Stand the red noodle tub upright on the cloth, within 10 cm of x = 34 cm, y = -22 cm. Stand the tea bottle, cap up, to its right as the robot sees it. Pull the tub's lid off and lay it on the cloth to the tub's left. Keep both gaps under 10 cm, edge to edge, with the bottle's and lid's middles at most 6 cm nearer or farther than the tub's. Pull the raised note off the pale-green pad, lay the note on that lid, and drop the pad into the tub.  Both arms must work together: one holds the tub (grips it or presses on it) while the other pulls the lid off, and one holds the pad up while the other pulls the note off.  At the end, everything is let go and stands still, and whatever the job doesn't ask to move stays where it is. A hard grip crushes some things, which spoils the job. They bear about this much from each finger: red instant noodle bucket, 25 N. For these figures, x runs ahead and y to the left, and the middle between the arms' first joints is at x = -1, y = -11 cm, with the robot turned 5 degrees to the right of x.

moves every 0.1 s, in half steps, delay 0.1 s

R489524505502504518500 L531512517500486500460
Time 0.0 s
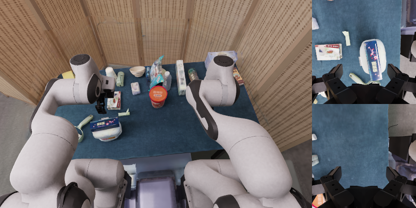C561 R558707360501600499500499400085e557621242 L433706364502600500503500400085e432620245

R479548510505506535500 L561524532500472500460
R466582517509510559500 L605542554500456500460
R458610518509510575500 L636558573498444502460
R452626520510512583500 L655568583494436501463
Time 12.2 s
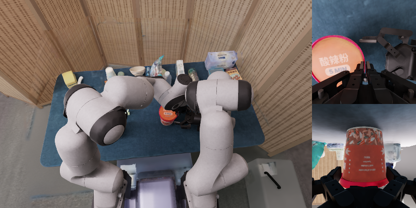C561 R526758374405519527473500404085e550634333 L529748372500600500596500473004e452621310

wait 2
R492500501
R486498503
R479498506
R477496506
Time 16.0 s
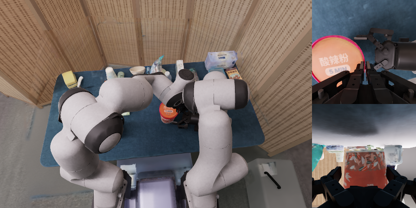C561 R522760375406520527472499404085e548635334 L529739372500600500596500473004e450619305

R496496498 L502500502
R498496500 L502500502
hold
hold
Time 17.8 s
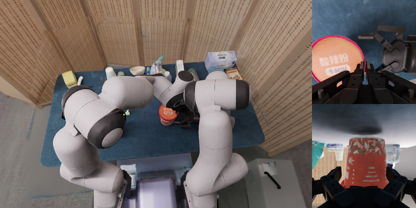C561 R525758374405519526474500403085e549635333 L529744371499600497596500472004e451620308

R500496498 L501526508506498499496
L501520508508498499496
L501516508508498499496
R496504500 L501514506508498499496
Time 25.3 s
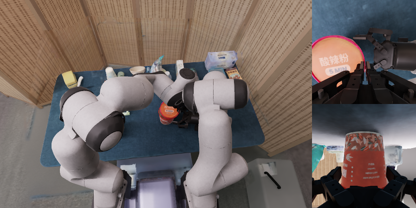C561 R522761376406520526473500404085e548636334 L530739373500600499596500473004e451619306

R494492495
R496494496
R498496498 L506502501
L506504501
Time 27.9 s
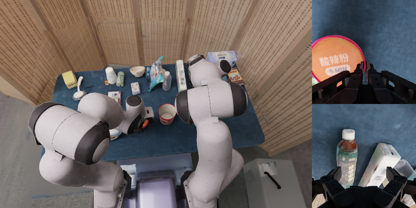C561 R564752432480592534406491468085e539629323 L472767357500600501521501402004e441614294

R530546589482528476500 L499520508498508500496
R517534558489518485500 L501510510
R507524535495510491500 L503506512
R500514522496508496500 L503506512
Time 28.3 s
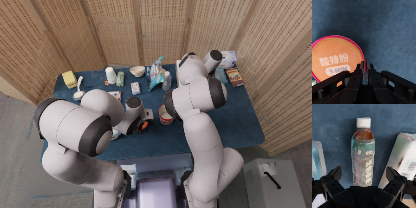C561 R570757442494596527402499480085e531640333 L471770357500600500517500402004e442615298

R499508516496506498500 L501506510
R497506514496506498500 L501506506
R495506512 L502506502
R495508510 L504504500
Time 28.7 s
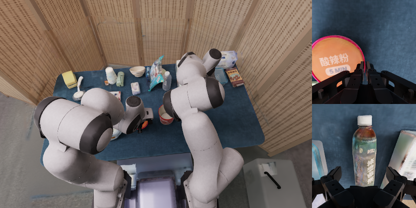C561 R570757444495596526402500482085e530642334 L471770358500600500516500401004e442616299

R498508504
R500506500
hold
R502498498
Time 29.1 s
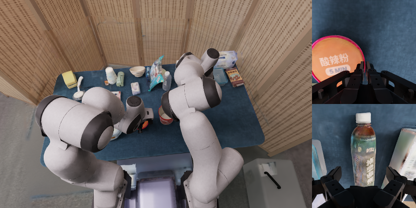C561 R569759445497597525401501483085e529644335 L471771358500600500515500401004e442616300

R502494500
R500496500
R498496498
R496498498
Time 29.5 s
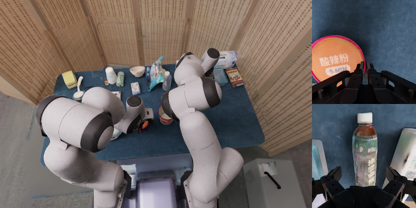C561 R570758445497597525401501484085e529644336 L471771358500600500515500401004e442616301

R496498498
R496498498
R496498498
R495526506502498502493 L498506498
R495552514502496502493 L498514498
R494578524502494502495 L498520498
R499594532502494500500 L498528496
R507588535504496498500 L496526496
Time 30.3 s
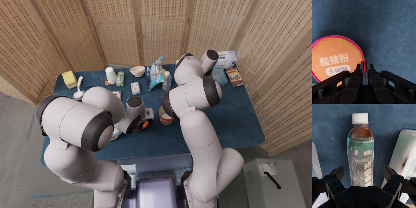C561 R568764445494597523402499482078e529646337 L472771358500600501516501401004e442616301

R511576535506496497500 L496522496
R511550531506498497500 L494516499
R510530527506498497500 L494512501
R508514525508498497500 L494508501
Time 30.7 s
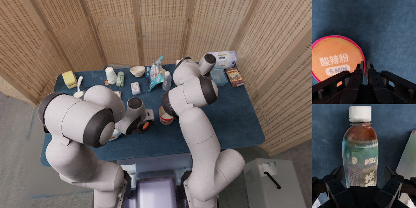C561 R568773447495597522402499482078e529652342 L472773358500600500516500401004e442617304

R506508521508498499500 L496508502
R506508517508498499500 L496508502
R507510515506498499500 L500506500
R507510511 L502504500
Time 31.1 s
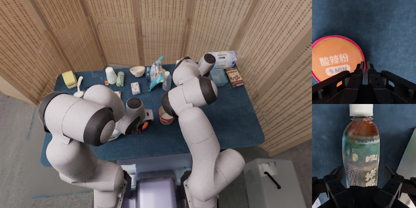C561 R568773448495597524402499481078e529654343 L471774358500600500516500401004e442617305

R505508507
R504506504
hold
hold
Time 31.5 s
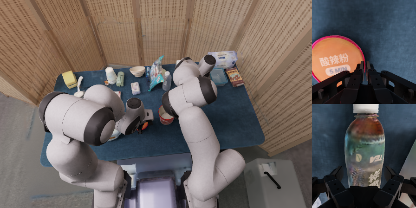C561 R569775449495597525402500481078e530655344 L471774358500600500516500401004e442617305

hold
hold
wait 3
R500498498500500500460 L502502500500500500534
R500498498500500500460 L502502500500500500534
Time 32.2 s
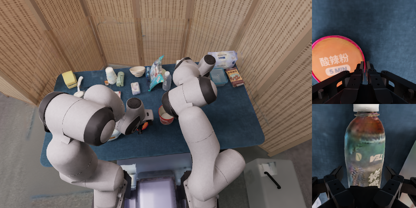C561 R569775450495597525402501481077e530655344 L471774358500600500516500401005e442617305

R500498498500500500460 L502502500500500500532
R500498498500500500460 L500498500500500500522
R500498498500500500460 L500496502500500500513
R500498498500500500460 L498496502
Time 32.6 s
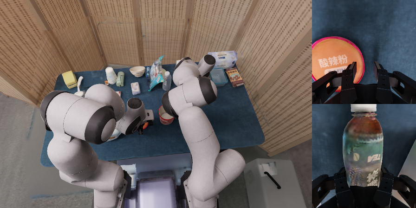C561 R569775450495597525402500480054e530655344 L472775358500600500516500401036e443618306

R500498498500500500460 L498494500
R500498498500500500460 L496494500
L496496498
L496496498
L496496498
L496496498
L496496498
L496496498
L496496498
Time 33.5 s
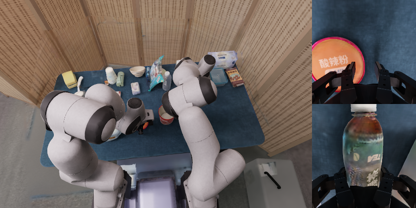C561 R569775450495597525402500480054e530655344 L472775358500600500516500401038e443618306

L496462504
L495430506
R497466490496504504490 L483398535496502500500
R494434481493506505490 L472376564494504501500
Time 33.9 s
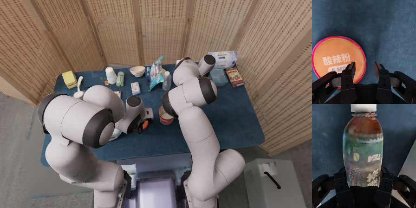C561 R569775450495597525402500481054e529654344 L471771359501600499517499401038e442616302

R489396465485514511490 L454396604492506499500
R478364454476520516490 L442426633490506499500
R466364429463532527490 L417466637486504499500
R458376408453544534490 L400500631482504498500
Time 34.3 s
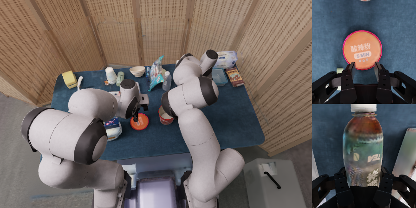C561 R568765446493598518401496485054e529649340 L464754373501600497515497401038e438614292

R458410394442550539490 L380526599482506500500
R460438388438554538490e548458480 L369542570484506501500
R464458390436554536490e549474496 L386544540486506503500
R467466397434554536490 L408538522490506503500
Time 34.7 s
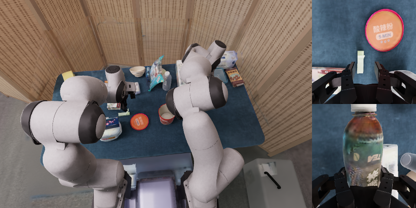C561 R562753430475597495404475512054e534641335 L446754387503600492515492401038e435616302

R465466400434554536490 L449526513492506503500
R464462406432554536490 L477516510494506503500
R460456410434554538490 L493510509496504504500
R456454414434556538490 L497508508496504504500
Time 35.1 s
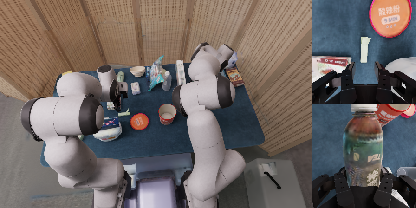C561 R558752413453584474417468545054e540640336 L437757388503599490514490402038e433617306

R456456414434556540490 L497508508496504504500
R456458410432556540490 L497508506496504504500
R456462406432554540490 L499508506
R456466406430554542490 L499508506
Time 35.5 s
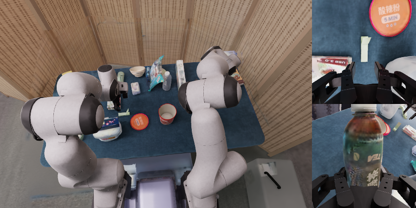C561 R553748399430563466439472574054e545640338 L437757388502599489513489401038e433617306

R458476410434552540490e544496502 L502506504
R460486414436550538490e542500506
R466492433447540533490
R471490449455532528490
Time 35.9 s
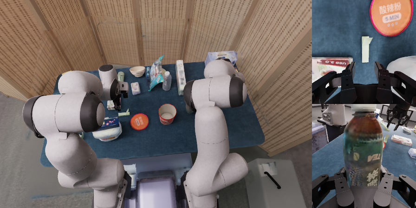C561 R548749385413539471463488592054e550641339 L437758389502599488512488401038e433618308

R480484474468520519490 L498496498
R487480493479510512490 L498496498
R492480503485504507490 L498496498
R493480505487502505490 L498496498
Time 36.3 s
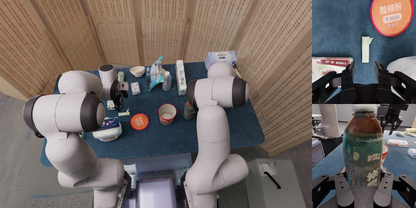C561 R545750379408529476474496596054e552641340 L437758389501599488513488402038e433618309

R493480505487502505490
R495480506487502505490
R497480506489502505490 L500496498
R499486506494500503490 L500496498
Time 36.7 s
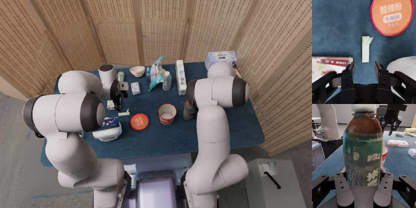C561 R544749379407528476474499597054e552641340 L437758389501599488513488402038e433618309

R503492506
R504496504
R504500502
hold
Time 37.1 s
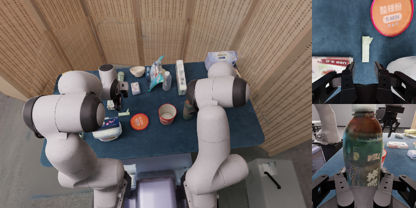C561 R544747380407526475475500597054e552641340 L437758389501599488513488402038e433618308

R500504498
R500504498 L500502496
L500502496
L500502496
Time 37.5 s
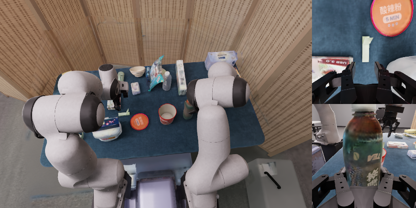C561 R544747380407526475475501597054e553642340 L437758389501599488513488402038e433618308

hold
hold
hold
hold
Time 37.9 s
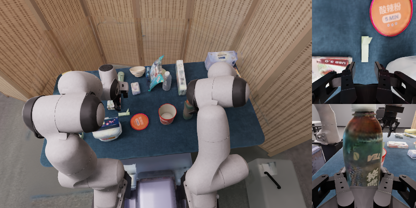C561 R544748380407526475474501597054e553642340 L437758389501599488513488402038e433618308

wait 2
R500504498 L502532498500500500493
R500508498 L505564492500498500493
R500512498 L505590492500498500495
R500516498 L507610495
R500520500 L504600498
